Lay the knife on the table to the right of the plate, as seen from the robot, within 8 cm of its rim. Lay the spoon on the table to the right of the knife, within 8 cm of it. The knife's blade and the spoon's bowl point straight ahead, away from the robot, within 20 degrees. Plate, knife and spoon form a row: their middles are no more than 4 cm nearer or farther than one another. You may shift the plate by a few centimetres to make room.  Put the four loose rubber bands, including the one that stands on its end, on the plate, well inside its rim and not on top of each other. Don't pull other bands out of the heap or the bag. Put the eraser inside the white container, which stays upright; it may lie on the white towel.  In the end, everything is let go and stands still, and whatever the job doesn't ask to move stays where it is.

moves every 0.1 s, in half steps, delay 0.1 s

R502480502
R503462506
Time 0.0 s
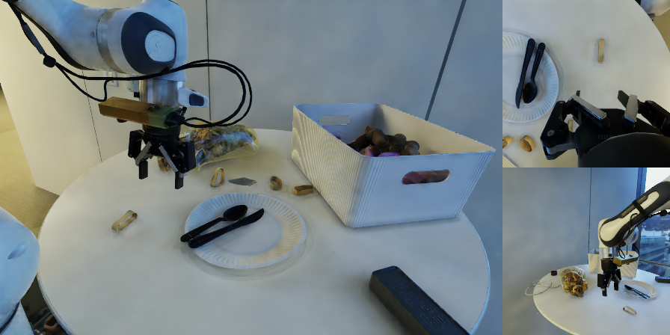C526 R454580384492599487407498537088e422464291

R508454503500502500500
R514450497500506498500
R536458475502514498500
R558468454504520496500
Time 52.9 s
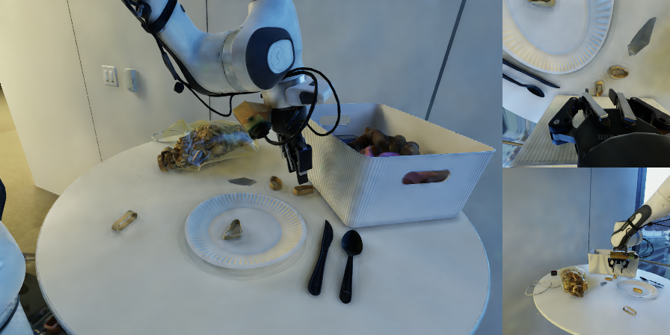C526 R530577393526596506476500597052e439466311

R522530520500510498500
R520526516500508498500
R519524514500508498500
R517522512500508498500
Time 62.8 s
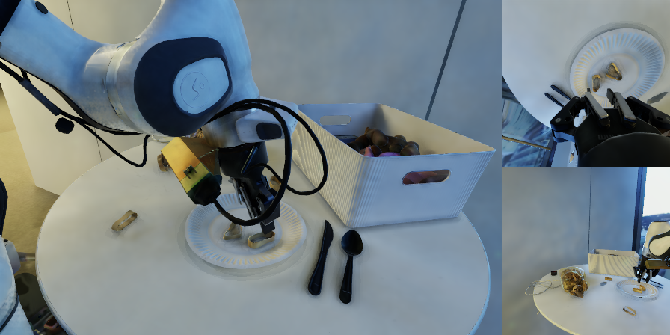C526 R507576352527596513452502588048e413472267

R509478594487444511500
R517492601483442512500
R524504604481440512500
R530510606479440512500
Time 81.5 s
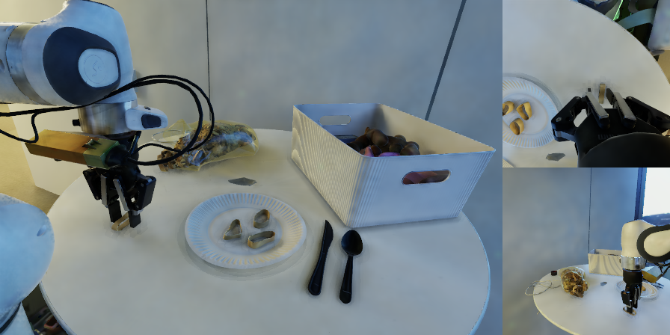C526 R444585359501600493406503533040e421479253

R489506513501500508500
R489506513501500508500
R489504511501500508500
R489502509
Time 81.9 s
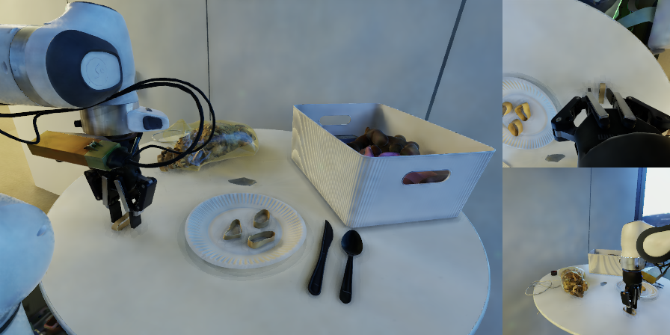C526 R444586360500600494406502534040e422478254

R491498507
R495496507
R498494504
R502494504
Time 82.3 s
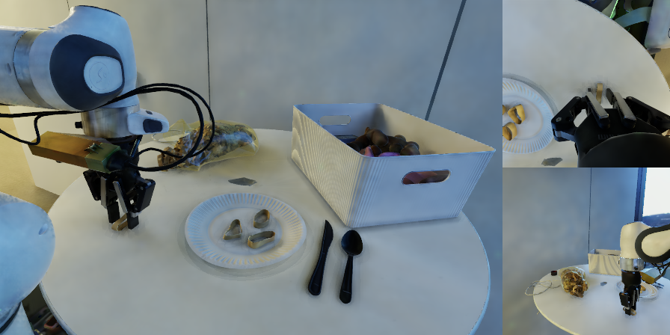C526 R442586361497600494406500534040e423477255

R502496502
hold
hold
hold
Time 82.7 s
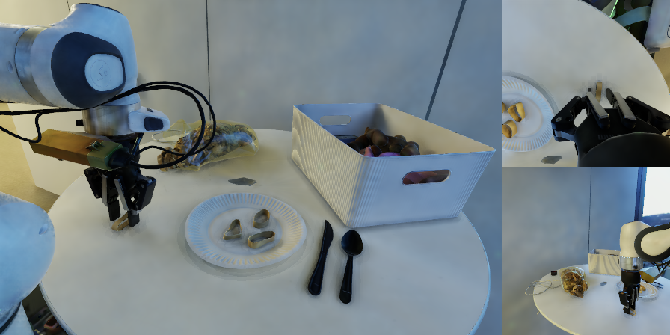C526 R442586361497600494406499533040e423477255

hold
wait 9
R502500496500500498460
R502500496500500498460
R502498496500500498463
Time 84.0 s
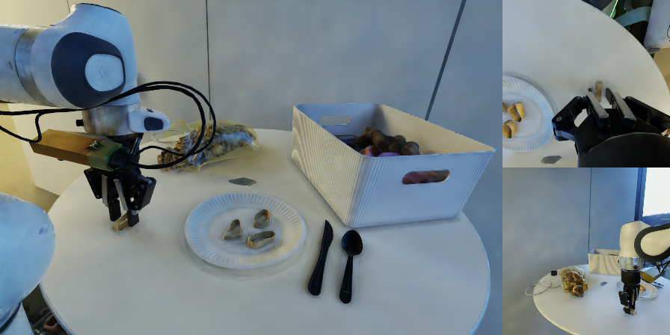C526 R442586361497600494406499533033e423477255

R502498498500500498473
R502498498500500498482
R502498498500500498489
R502490500500500498489
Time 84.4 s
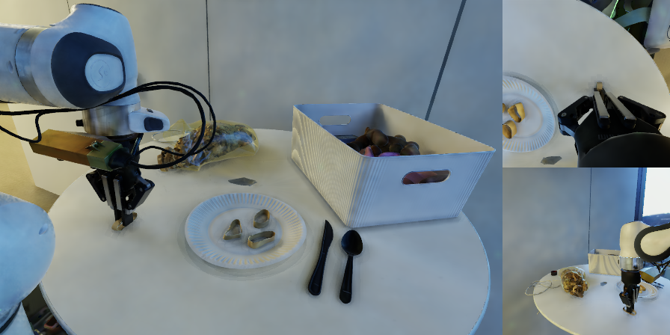C526 R442586361497600494406499533012e423477255

R502484500500500498489
R504464502502502500490
R505446506502506500490
R515438509502512500490
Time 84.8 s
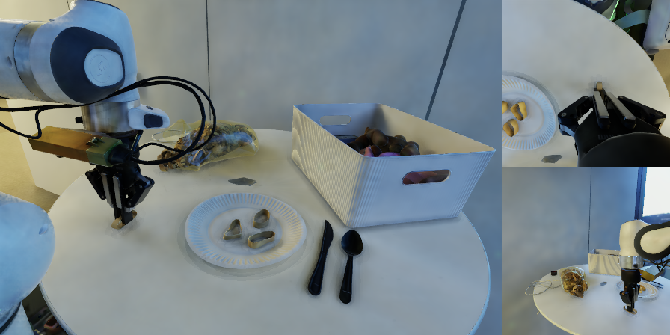C526 R443584361497600493406500533012e423477255

R525436510502518500490
R547446514502524500490
R568456516502530500490
R584472516500534500490
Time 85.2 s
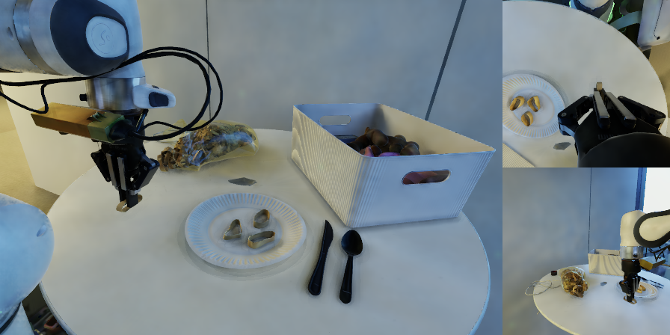C526 R446576362498600494407500537012e421479253

R596486517498536500490
R604496518496536500490
R590502520494530499490
R595506523496530496490
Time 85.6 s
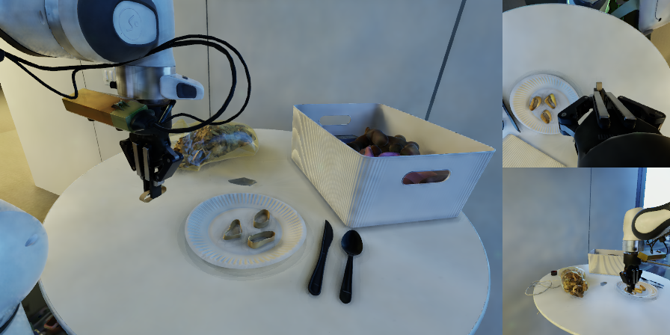C526 R457571363495600496414498551012e419476257

R601510527496530496490
R611510530497532494490
R597510527497528494490
R599512527497528494490
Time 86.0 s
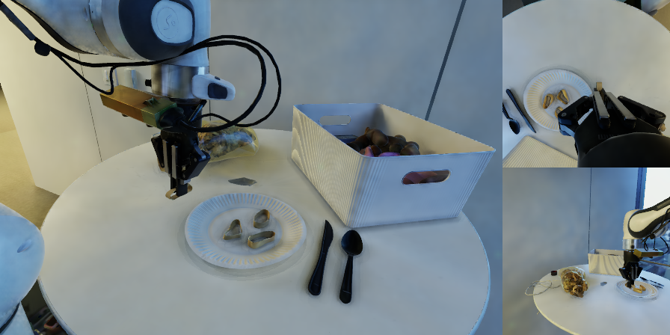C526 R470571365493600496423497564012e421471266

R603512529497530494490
R611512528497534494490
R597512525497528494490
R589516524497526494490
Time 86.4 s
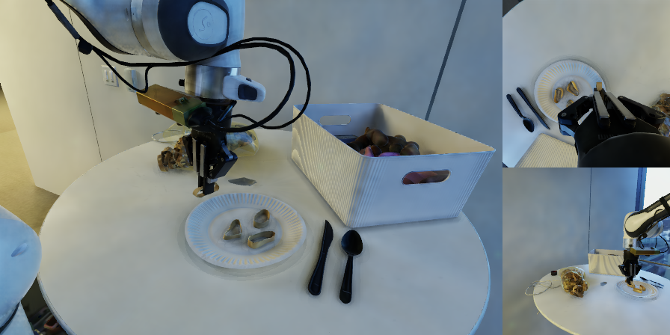C526 R482571367493600496432498573012e424468275

R581520525500524496490
R570530524500524496490
R562538522500524496490
R544534520502520498490
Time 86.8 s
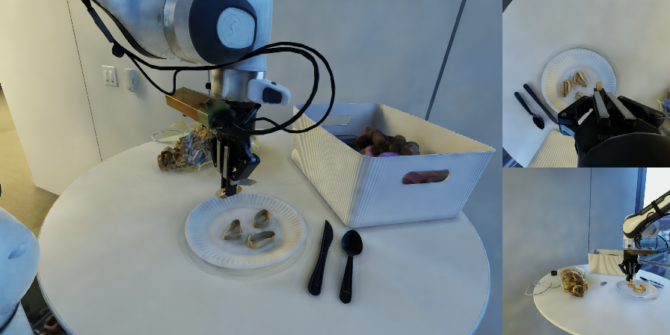C526 R492573368493600495439500579011e427466283

R530538517502514498490
R520536516502512498490
R513536515502510496490
R511534513504508496490
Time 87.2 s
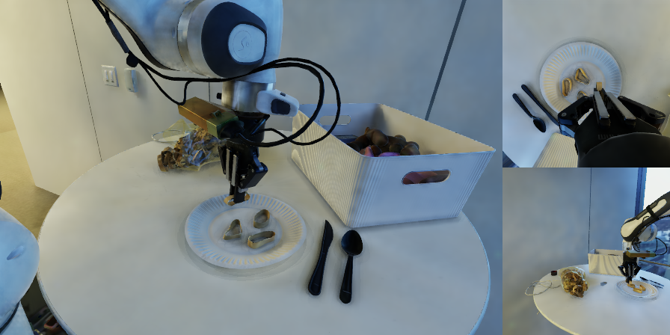C526 R496577369493600495443500582011e429465287

R509534511504508498490
R507534509504508498490
R505534508504508498490
R505534508504508498490
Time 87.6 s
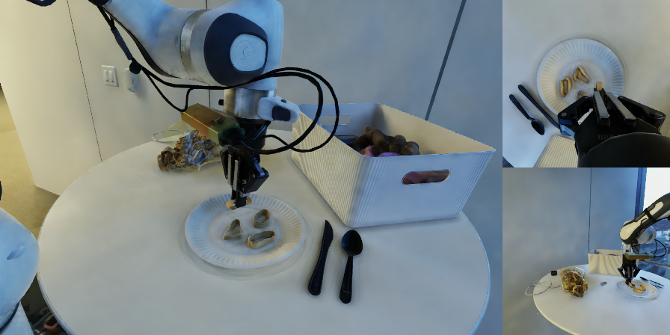C526 R496580370493600494444501583011e430465290

R503528508504508498490
R503522508504508498490
R503516508506506497490
R503514508506506497490
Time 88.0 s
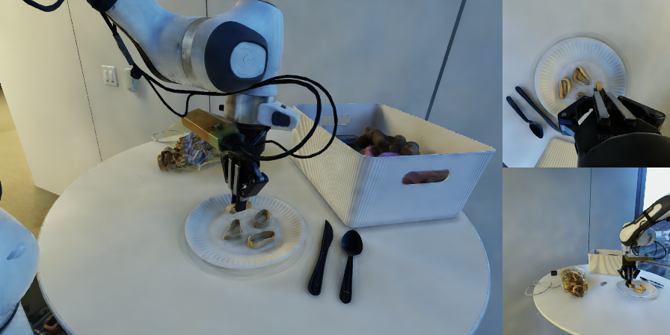C526 R496582370493600494444501583011e431465291

R503514508506506497490
R503514508506506497490
R503512506504506498490
R500508504
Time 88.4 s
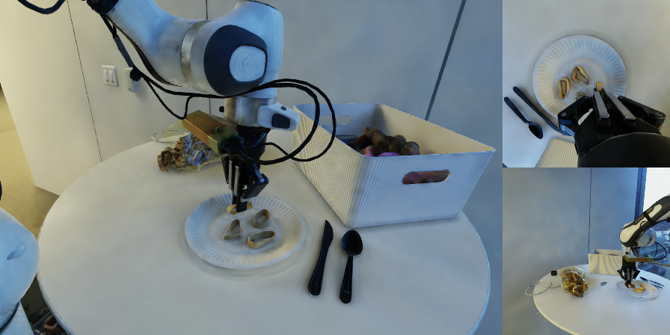C526 R497583370494600496445500584011e431465291

R500504502
hold
hold
hold
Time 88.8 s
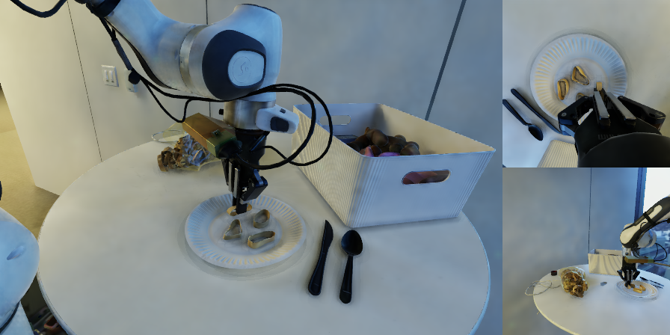C526 R497584370494600497447500585011e431465291

R500500502500498500514
R500498502500498500512
R504450504500498500512
R509400505
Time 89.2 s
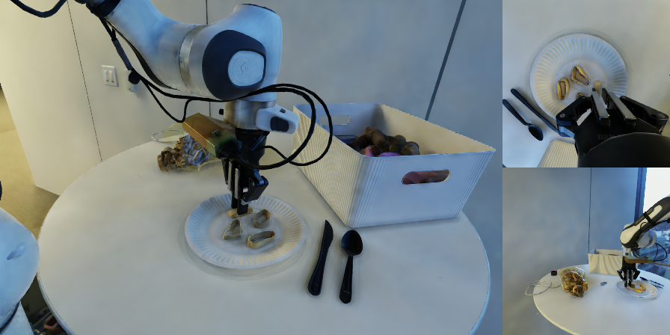C526 R497584371494600497447500585022e431465291

R521368514
R530350521
R541362526
R547382530
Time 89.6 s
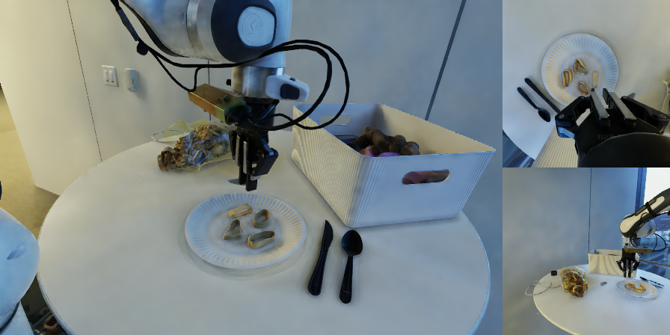C526 R501568373496600499447499585024e430465288

R532422521494496505500
R519458512492496505500
R507484505492496505500
R500494500492494505500
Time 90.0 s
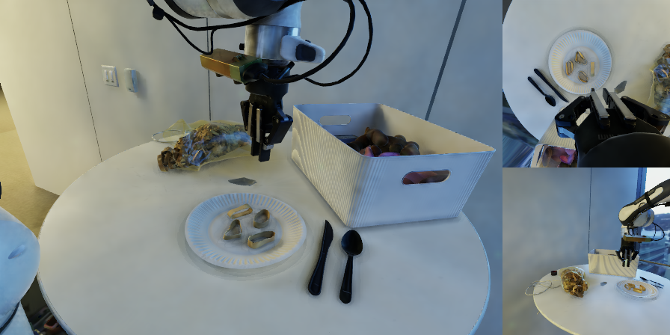C526 R506557377496600500448499586024e431465290

R498494498494494505500
R498490498494494505500
R498488498496496504500
R500490498
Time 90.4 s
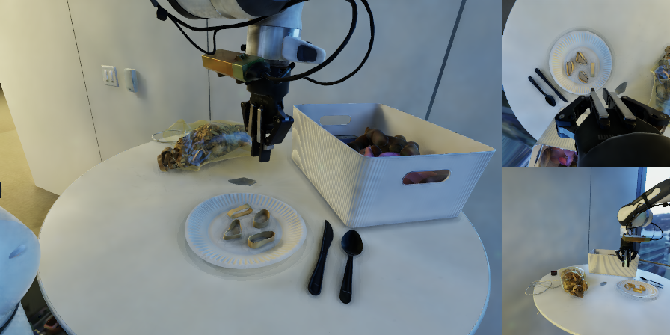C526 R506557377495600497447500585024e431465291

R500496500
hold
hold
hold
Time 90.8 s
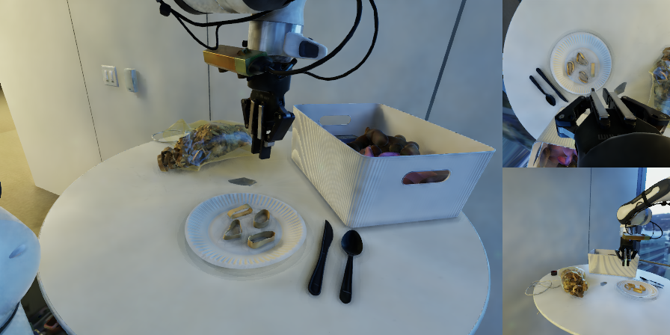C526 R506556377494600496446500584024e432465292

hold
hold
hold
hold
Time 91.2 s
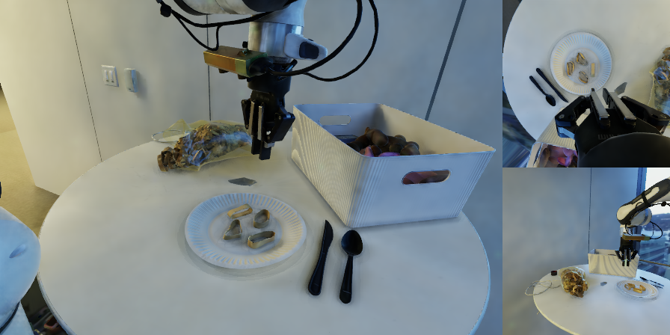C526 R506556377494600496446500584024e432465292

hold
hold
hold
hold
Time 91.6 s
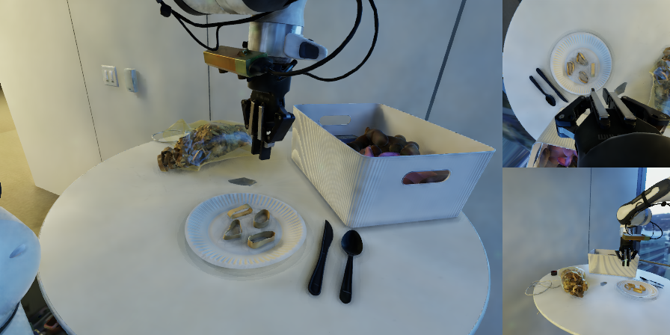C526 R506556377494600496446500584024e432465292

hold
hold
hold
hold
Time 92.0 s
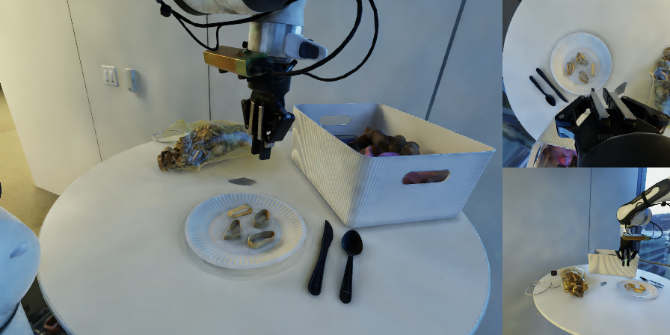C526 R506556377494600496446500584024e432465292

done
